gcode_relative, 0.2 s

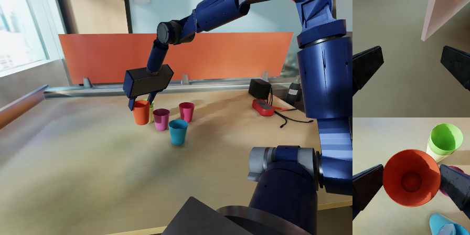R 567 -441 157, 55 -11 -83, -21 -98 -1, 76. L 566 384 -516, 74 0 -67, 0 -100 -1, 86. Base. Head -53 28. Camera 89 -41 421, 53 -70 -47, -80 -60 0

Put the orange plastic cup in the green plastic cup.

T1 G91 G1 X0.8 Y-0.2 Z11.8 A0.0 B0.0 C0.0 S71.7
